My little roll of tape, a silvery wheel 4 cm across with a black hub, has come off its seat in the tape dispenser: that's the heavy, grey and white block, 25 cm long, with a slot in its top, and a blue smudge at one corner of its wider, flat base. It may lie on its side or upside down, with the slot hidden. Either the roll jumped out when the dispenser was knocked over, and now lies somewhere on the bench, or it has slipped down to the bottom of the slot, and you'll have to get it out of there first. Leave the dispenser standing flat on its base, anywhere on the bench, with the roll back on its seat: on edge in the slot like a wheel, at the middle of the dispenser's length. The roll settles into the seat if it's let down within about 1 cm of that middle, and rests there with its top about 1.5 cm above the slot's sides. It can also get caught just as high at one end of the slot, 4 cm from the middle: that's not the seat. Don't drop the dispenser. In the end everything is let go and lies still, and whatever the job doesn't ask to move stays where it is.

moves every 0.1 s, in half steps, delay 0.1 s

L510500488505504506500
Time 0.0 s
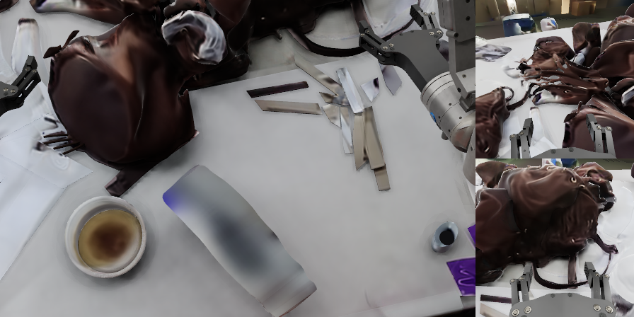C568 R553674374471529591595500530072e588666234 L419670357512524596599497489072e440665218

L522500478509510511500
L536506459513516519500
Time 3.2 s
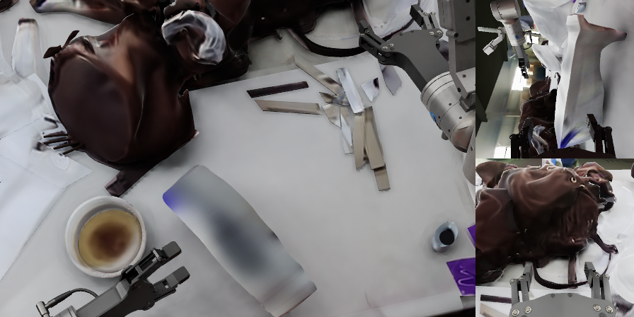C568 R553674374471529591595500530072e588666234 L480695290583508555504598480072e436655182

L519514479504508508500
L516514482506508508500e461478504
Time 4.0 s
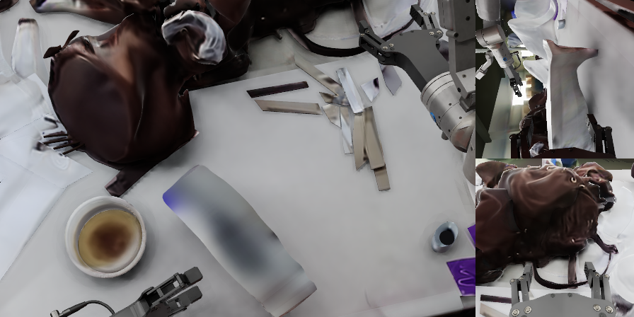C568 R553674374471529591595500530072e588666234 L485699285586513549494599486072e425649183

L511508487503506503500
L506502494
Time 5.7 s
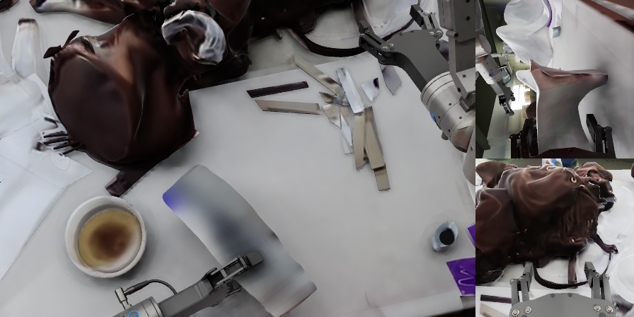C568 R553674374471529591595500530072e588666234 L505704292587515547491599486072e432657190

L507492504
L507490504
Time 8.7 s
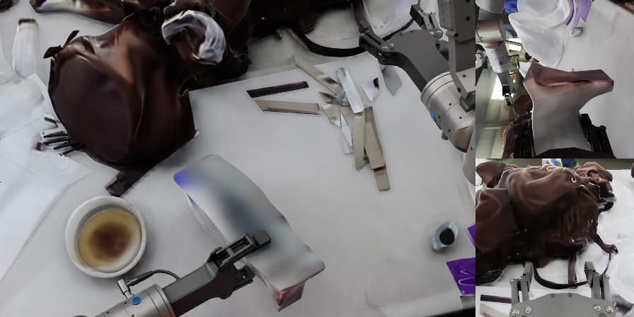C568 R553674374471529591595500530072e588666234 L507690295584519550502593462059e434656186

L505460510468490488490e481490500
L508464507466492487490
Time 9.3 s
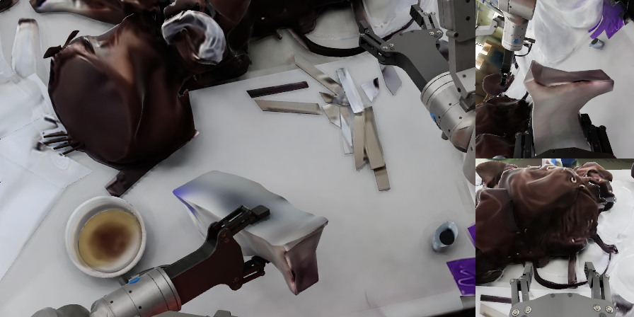C568 R553674374471529591595500530072e588666234 L508681299582526552521570432059e432656186

L507476513468490488490
L507474513469490486490
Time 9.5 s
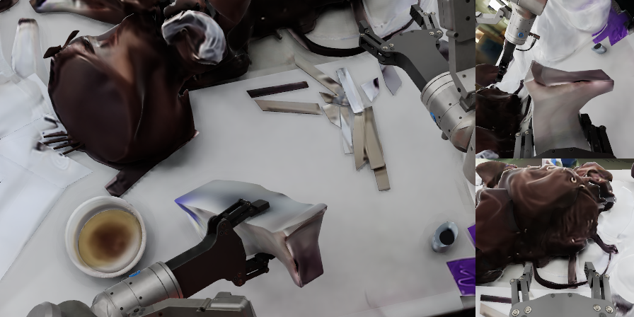C568 R553674374471529591595500530072e588666234 L508679300581529552527560424059e433656187

L507478513469490486490
L506480514468492488490
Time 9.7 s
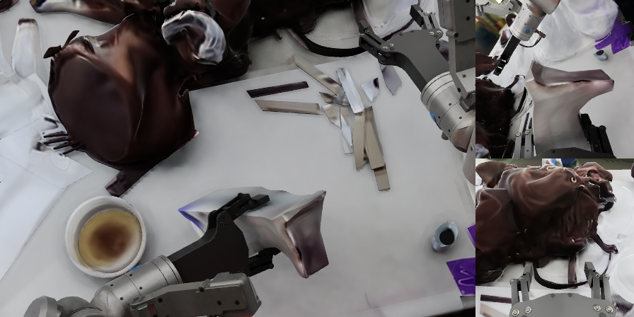C568 R553674374471529591595500530072e588666234 L509677301580531551533548419059e434658189

L506482514468492488490
L506482514469490486490
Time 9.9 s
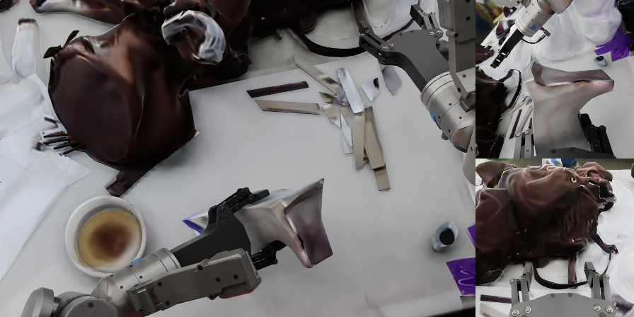C568 R553674374471529591595500530072e588666234 L509676302580534550538536415059e436659191

L507484513469490486490
L507486513469490486490
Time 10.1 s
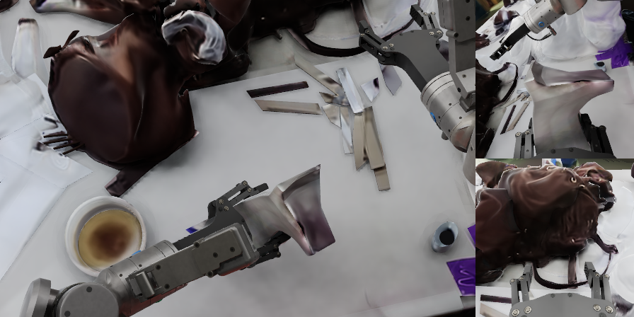C568 R553674374471529591595500530072e588666234 L510675303579536549543523413059e437661193

L506490514469490486490
L508492513469492486490
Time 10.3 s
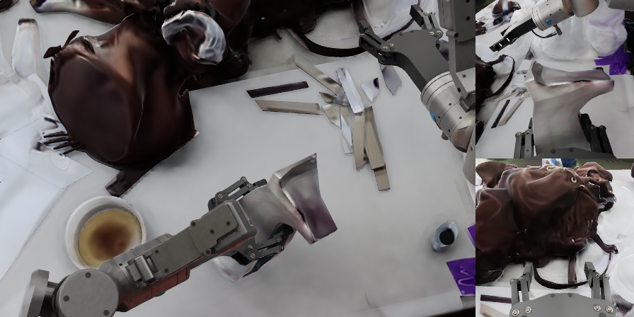C568 R553674374471529591595500530072e588666234 L510674305579538548548510413059e439662196

L507496513467492485490
L506498514467490485490
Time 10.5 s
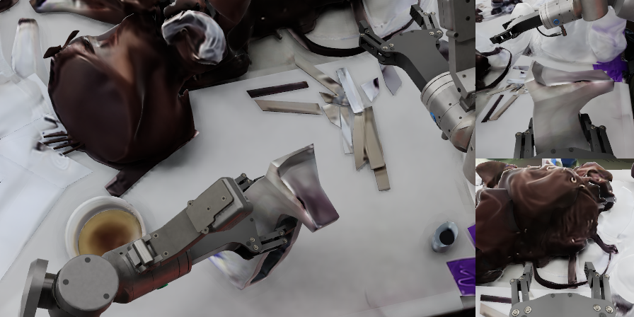C568 R553674374471529591595500530072e588666234 L510674306579540546551497414059e442664199

L507500513467490485490
L509502511467492485490
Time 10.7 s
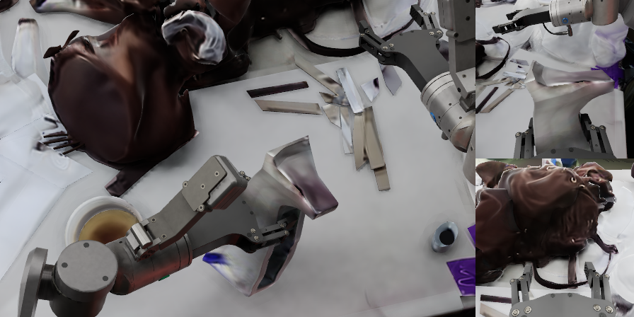C568 R553674374471529591595500530072e588666234 L511675307579542545555484418058e444665202

L508506513467492485490
L508508513467492485490
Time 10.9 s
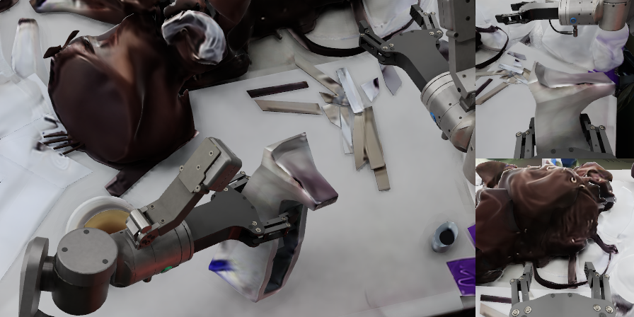C568 R553674374471529591595500530072e588666234 L511676308579544542557471423058e446667205

L508512513467490485490
L509514511466490483490
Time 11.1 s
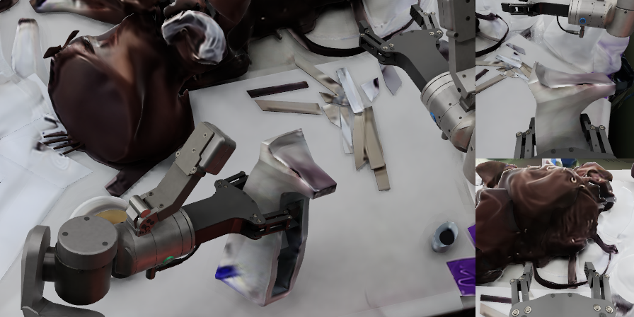C568 R553674374471529591595500530072e588666234 L511678310580545540558460430058e449668208

L509518511466490483490
L508522513466492483490
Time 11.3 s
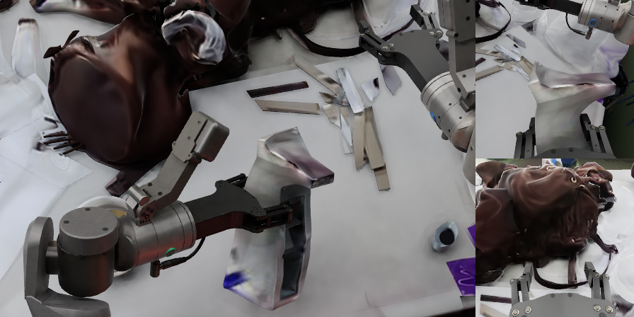C568 R553674374471529591595500530072e588666234 L512680311580546538559448438057e453668210

L508524513466492483490
L509524511466490483490
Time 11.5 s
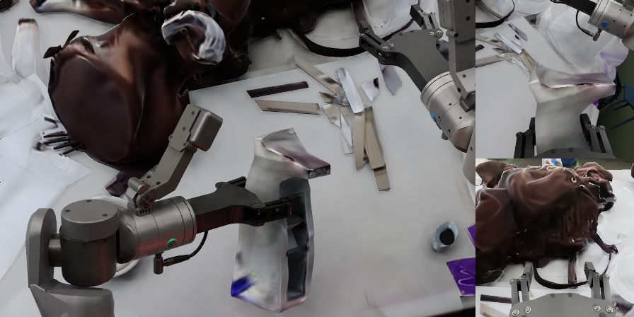C568 R553674374471529591595500530072e588666234 L512683312582545535557438447057e453669213

L508532509464490487490e410480532
L508542507458492487490e421480536
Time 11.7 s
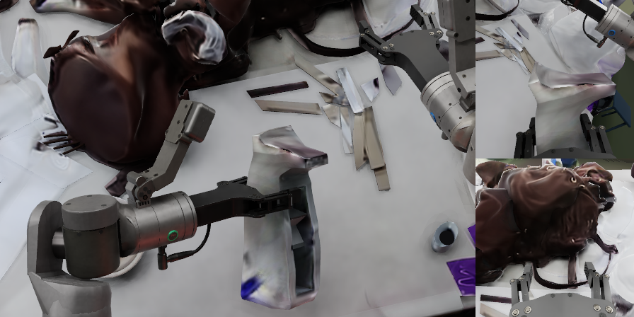C568 R553674374471529591595500530072e588666234 L513684313583544535556431454057e448668215

L506554508454490486490e448484538
L505556512455488484490e474490536
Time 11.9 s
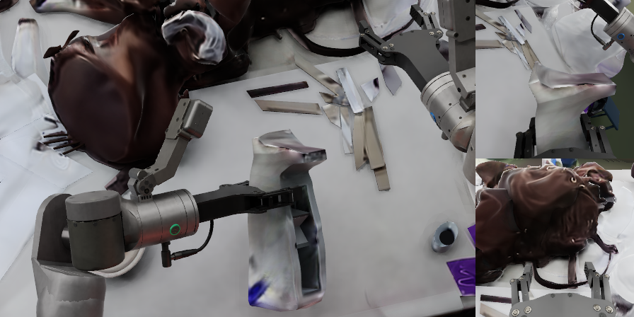C568 R553674374471529591595500530072e588666234 L513689314584545531554422468057e443666218

L504552514461490485490
L508542513465490485490
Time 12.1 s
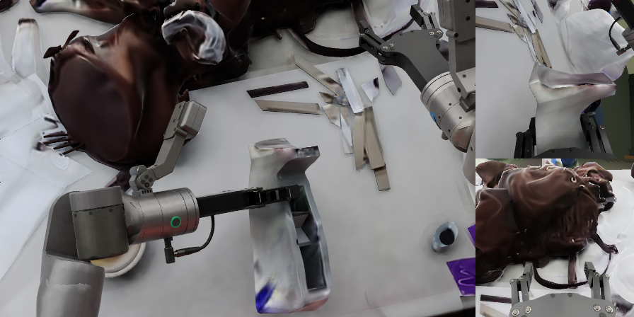C568 R553674374471529591595500530072e588666234 L513695315584546528552416482057e442666221

L510520509481494488490
L508516507483496488490e488494517
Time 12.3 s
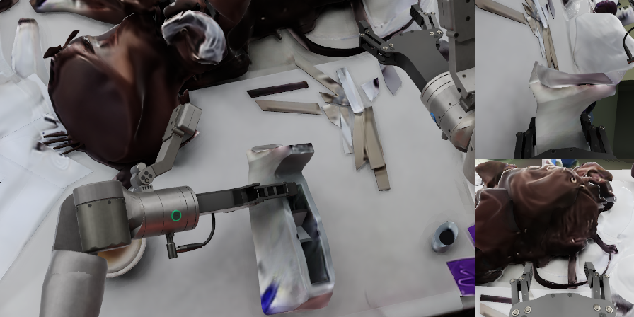C568 R553674374471529591595500530072e588666234 L514699316585546527550414491057e443666223

L508516507481496488490e487494521
L505522506480496491490
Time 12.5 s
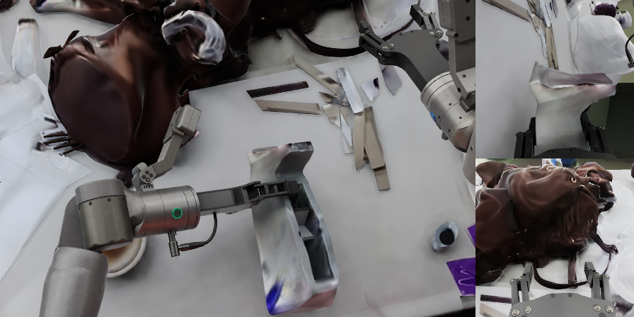C568 R553674374471529591595500530072e588666234 L514700317586545525546411498057e442665224

L505510504488496492490
L509502505498498493490e476490511
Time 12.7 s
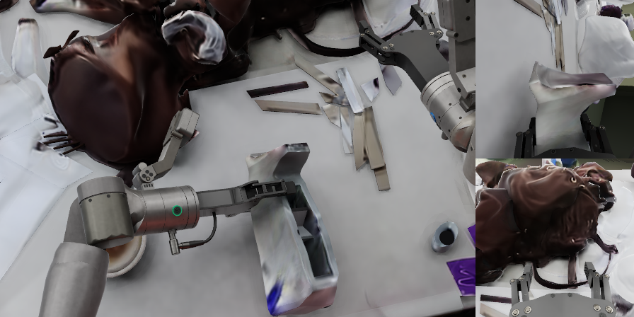C568 R553674374471529591595500530072e588666234 L514703317586545524546411504057e441665226

L506502506e460484513
L503510499
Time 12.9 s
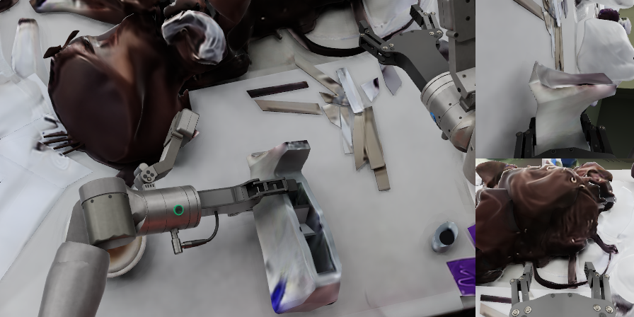C568 R553674374471529591595500530072e588666234 L514704318586544525545411503057e439664226

L505508497
L506506502e474486515
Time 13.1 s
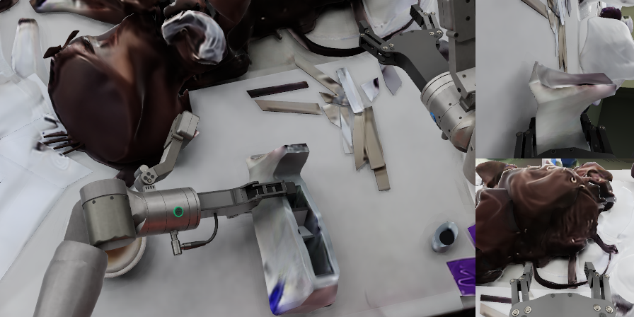C568 R553674374471529591595500530072e588666234 L514705317586545524545411504057e437663227

L504504501e467482519
L502502501
